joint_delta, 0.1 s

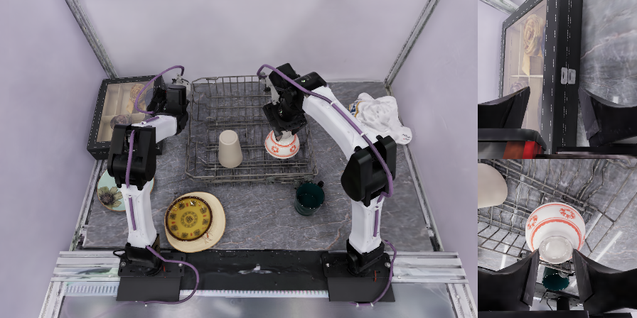R joints 28 114 112 -69 2 4, 370 -102 171, 29 14 -95, 42 -91 0, 51. L joints -8 122 79 9 -37 26, 540 342 84, 73 50 -46, 9 -74 -67, 76. Camera -171 9 950, 50 4 -87, 1 -100 -4

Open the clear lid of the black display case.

R499492463533500504459 L505504503501507503499
